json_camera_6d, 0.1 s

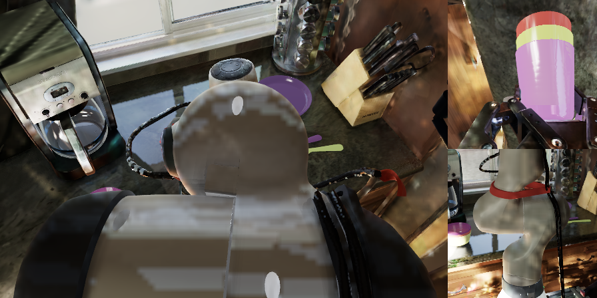R 60 65 851, 14 57 81, -23 -77 59, 66. Camera 1007, 0 -60 -80
{"arm": {"position": [0.060, 0.065, 0.851], "rotation": [-0.964, 0.266, -0.021, -0.226, -0.774, 0.591], "gripper": 0.066}}

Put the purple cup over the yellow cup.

{"arm": {"position": [0.051, 0.079, 0.865], "rotation": [-0.963, 0.150, -0.223, -0.254, -0.774, 0.580], "gripper": 0.025}}
